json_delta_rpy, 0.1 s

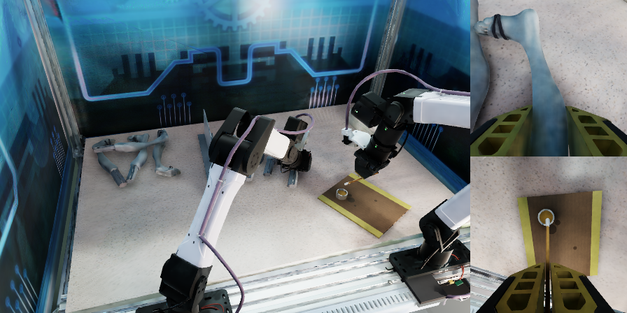R 219 -220 126, 21 6 -98, 40 -91 3, 3. L 421 -124 28, 51 -52 -69, -61 -78 14, 30. Camera -428 303 751, 77 -20 -60, -24 -97 1

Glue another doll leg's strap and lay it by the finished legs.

{"right": {"rotation": {"roll": -0.1, "pitch": -0.2, "yaw": 0.0}, "grip": 0.00}, "left": {"position": {"x": -0.2, "y": 0.1, "z": -0.6}, "grip": 0.00}}
